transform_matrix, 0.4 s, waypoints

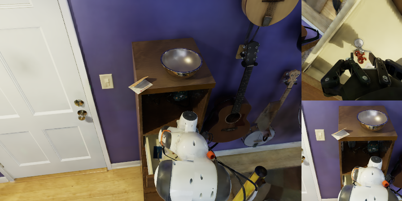R 509 -110 153, 8 2 -100, -72 69 -4, 48. Camera -172 119 1278, 70 -5 -71, -7 -100 0
matrix: -0.690 -0.720 0.075 0.509 -0.721 0.692 0.016 -0.110 -0.064 -0.043 -0.997 0.153; gripper: 0.048

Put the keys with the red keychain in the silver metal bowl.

matrix: -0.216 -0.976 0.011 0.517 -0.976 0.216 0.037 -0.098 -0.038 -0.003 -0.999 0.129
